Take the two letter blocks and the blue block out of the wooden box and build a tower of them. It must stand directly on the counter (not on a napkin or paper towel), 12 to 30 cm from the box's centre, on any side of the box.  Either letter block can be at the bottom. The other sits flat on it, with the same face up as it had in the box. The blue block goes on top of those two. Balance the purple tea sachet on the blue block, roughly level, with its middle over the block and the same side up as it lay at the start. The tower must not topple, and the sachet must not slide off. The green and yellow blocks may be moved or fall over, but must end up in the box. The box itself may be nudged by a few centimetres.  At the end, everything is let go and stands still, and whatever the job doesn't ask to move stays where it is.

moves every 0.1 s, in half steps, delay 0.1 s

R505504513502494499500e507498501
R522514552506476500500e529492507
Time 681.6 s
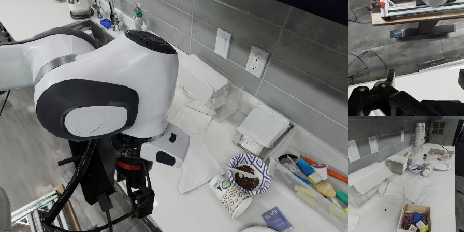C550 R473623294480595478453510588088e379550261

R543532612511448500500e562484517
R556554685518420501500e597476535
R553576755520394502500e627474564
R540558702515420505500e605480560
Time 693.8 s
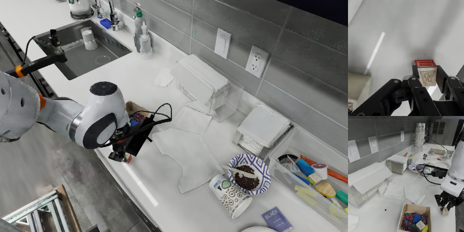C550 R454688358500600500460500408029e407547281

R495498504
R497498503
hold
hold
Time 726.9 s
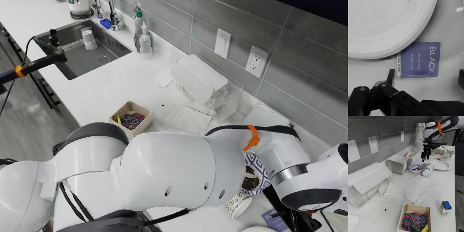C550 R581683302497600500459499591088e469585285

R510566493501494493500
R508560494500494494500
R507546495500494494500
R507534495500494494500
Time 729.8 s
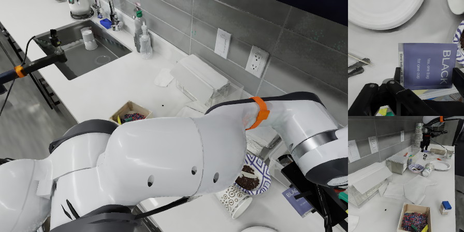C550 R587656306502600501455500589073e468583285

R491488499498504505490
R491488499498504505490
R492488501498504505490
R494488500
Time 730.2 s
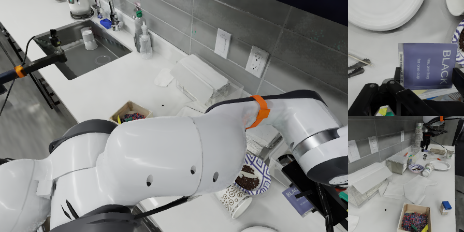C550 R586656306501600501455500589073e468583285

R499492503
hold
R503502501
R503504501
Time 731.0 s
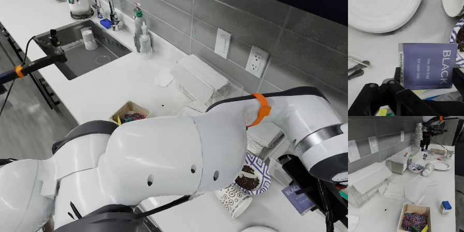C550 R586655306500600500457500590073e468584286

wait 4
R495500504e496494502
R488498523500496500490e490486507
R473496548500492500490e478474516
R452494581500486500490e463456526
R427492609500480500490e447436533
R398488630500476500490e426418536
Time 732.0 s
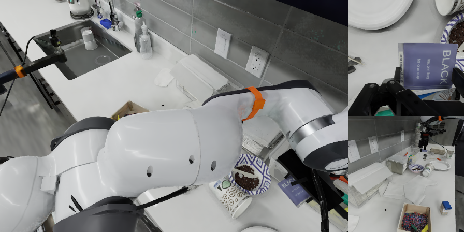C550 R584655314499600500453500588073e467583289

R375488642501472497490e406402535
R347490647501470497490e389390530
R320494643501468497490e372384521
R292500635501466497490e357382510
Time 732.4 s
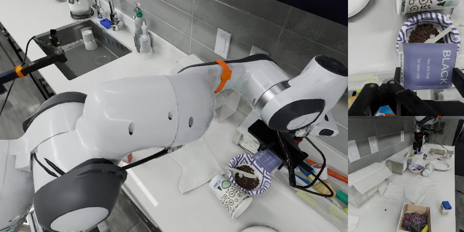C550 R568653338498600499441500580073e458574296

R270508619503464497490e346384495
R252514600502462495490e337388480
R237522576502462495490e332396462
R303518533503474497490e370420459
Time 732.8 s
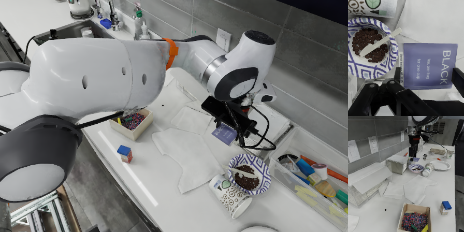C550 R534655364498600498424499565073e440561299

R299522513503474497490e373430445
R296528499505472496490e374436434
R274540493505468496490e367440422
R257544485507464495490e365446412
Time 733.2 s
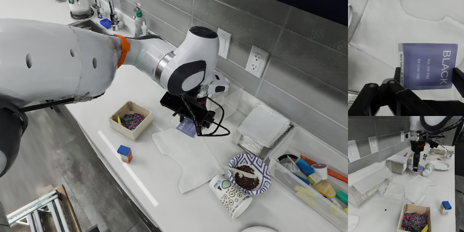C550 R510658370497600497417499556073e426554296

R261546468507466495490e371454400
R280546452507468495490e383464393
R306544441507472495490e396474392
R334542435508476494490e413482396
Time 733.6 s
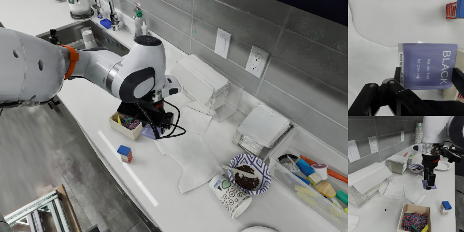C550 R477664371498600496408499540073e411548288

R365538438508480494490e427488405
R398532443508486494490e443494417
R430522453507490497490e457496434
R459512465507494497490e470498450
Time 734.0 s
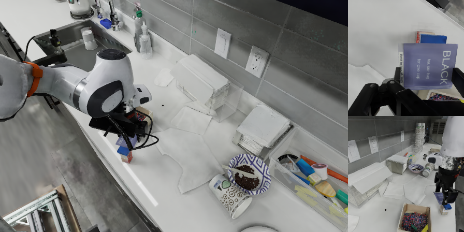C550 R457670365498600497405499530073e403546279

R478506474507498497490
R490506481507500497490
R491506484507500497490
R492506486507500497490
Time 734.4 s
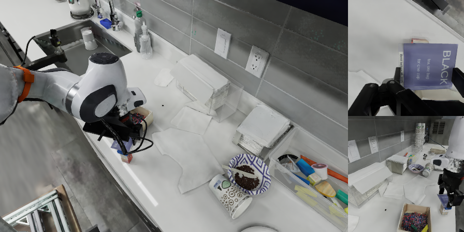C550 R455670363499600497404499529073e401546276

R490506487506498498490
R490504487
R491502489
R495502493
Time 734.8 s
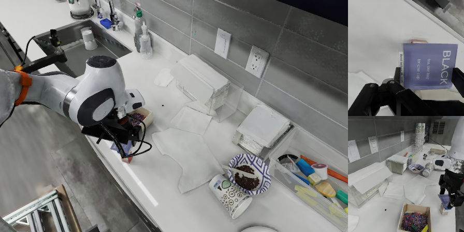C550 R454671362500600499404500529073e400546274

hold
hold
hold
hold
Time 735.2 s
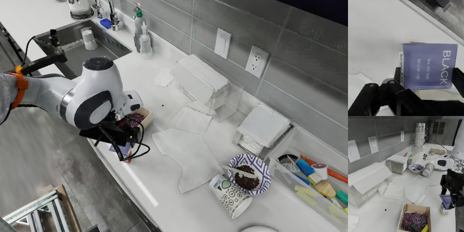C550 R453671361500600500404500529073e400546273

hold
hold
hold
hold
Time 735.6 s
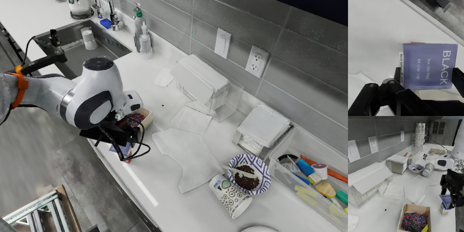C550 R453671361500600500404500528073e400546273

hold
hold
hold
hold
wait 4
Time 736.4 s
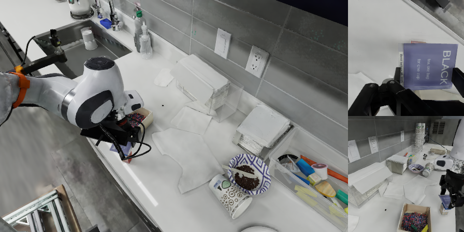C550 R454671361500600500404500528073e400546273

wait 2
R498506494
R496514491
R496522491
R496528491
R495530493
R496528495
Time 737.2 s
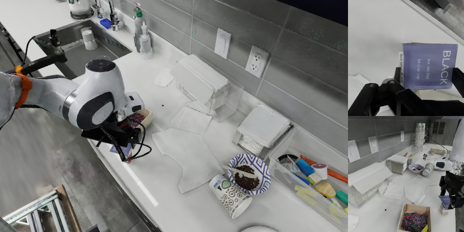C550 R454673361499600499404500528073e401546275

R496522495
R498518494
R498514494
R498510494
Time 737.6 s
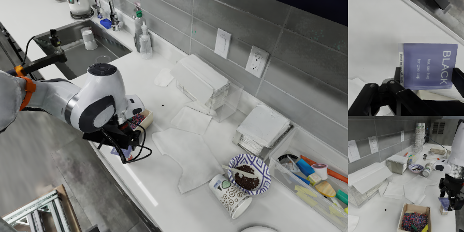C550 R454676361499600499404500528073e402546276

R496506495504500498515
R496504495504500498515
R496504495502500499515
R495504493502500499509
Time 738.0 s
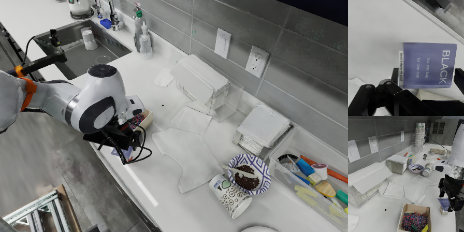C550 R454677361500600499404500528088e402546277

R498486494
R498470496
R499432498
R498398496
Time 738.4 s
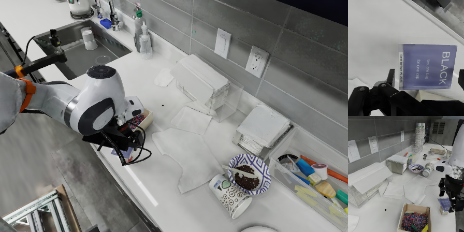C550 R454676361500600500404500528088e401546275

R497386493
R494384492
R493418490
R493452490
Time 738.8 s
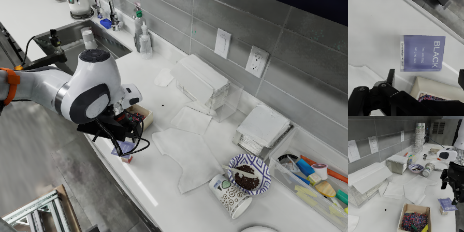C550 R454663361501600502404500528088e397546268

R494478492494500502500
R496490491493500503500
R497492493493500503500
R497492493493500503500
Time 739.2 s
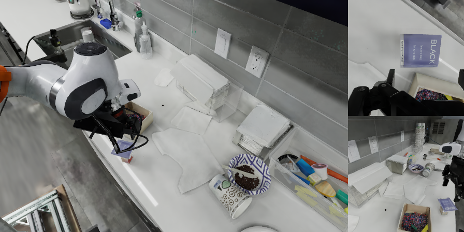C550 R453659361501600502404500528088e395547265

R498492496
R500492500
R501496502
hold
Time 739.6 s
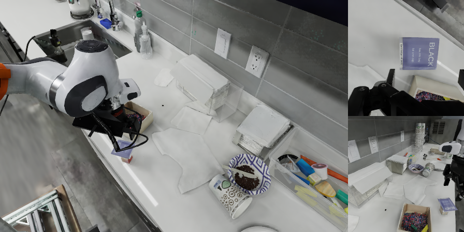C550 R453658360500600500404500528088e395547265

hold
R501504502
hold
hold
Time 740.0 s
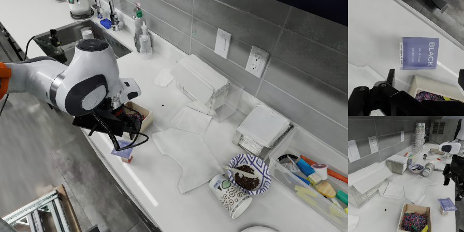C550 R453658360499600500404500528088e395547266

hold
hold
hold
hold
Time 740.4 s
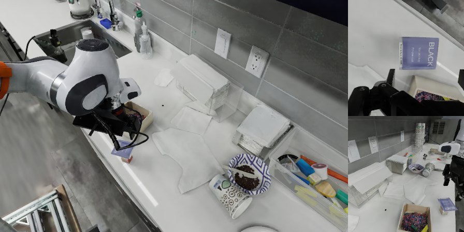C550 R453658360499600499404500528088e396547266

hold
hold
hold
hold
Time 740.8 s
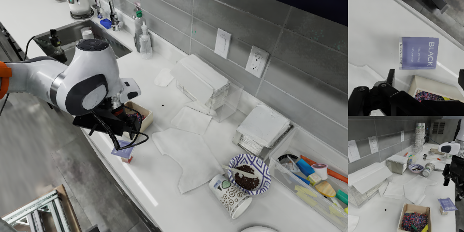C550 R453658360499600499404500528088e396547266

hold
hold
hold
hold
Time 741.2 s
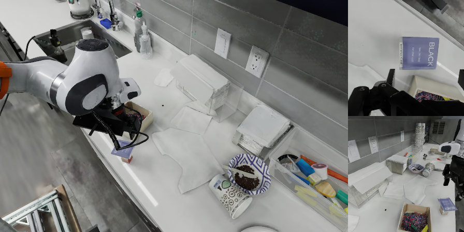C550 R453658360500600499404500528088e396547266

hold
hold
hold
hold
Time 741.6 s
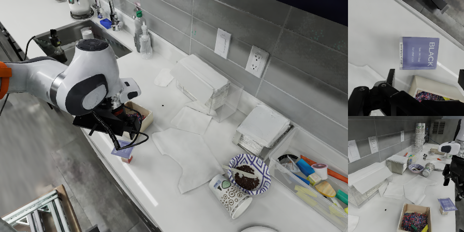C550 R453658360500600499404500528088e396547266

done
